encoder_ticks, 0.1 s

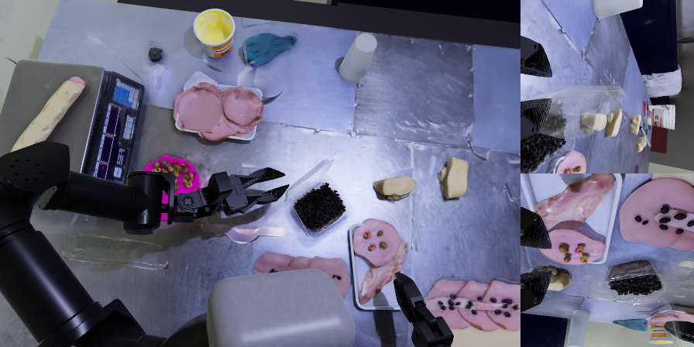R joints 94 -18 -50 -150 48 -26 4, 196 -299 108, 77 32 -55, 51 20 84, 24. L joints 71 132 24 -125 69 -33 18, 393 -3 115, 45 -84 -30, -88 -47 0, 24. Camera 154 20 991, 28 4 -96, 14 -99 0
3113,1844,1475,343,2595,1752,2088,24,2855,3552,2317,630,2835,1678,2255,24

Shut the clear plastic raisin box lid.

3113,1844,1475,343,2595,1752,2088,24,2842,3556,2318,601,2834,1690,2278,24
